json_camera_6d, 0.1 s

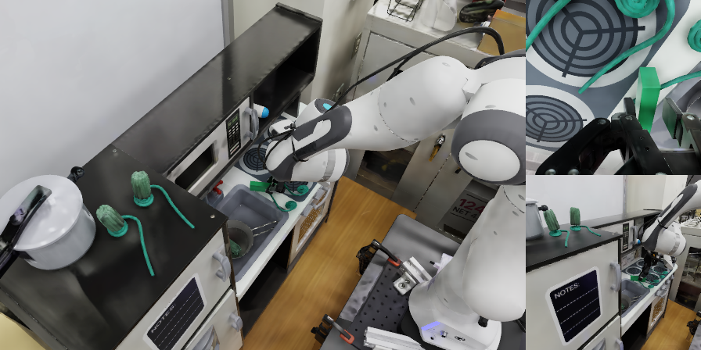R 23 28 1129, -35 50 79, -15 80 -58, 32. Camera 964, 0 -59 -81
{"arm": {"position": [0.023, 0.028, 1.129], "rotation": [0.923, 0.324, 0.208, -0.150, 0.800, -0.580], "gripper": 0.032}}

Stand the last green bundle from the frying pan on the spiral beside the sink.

{"arm": {"position": [0.023, 0.029, 1.128], "rotation": [0.923, 0.322, 0.210, -0.145, 0.798, -0.584], "gripper": 0.031}}
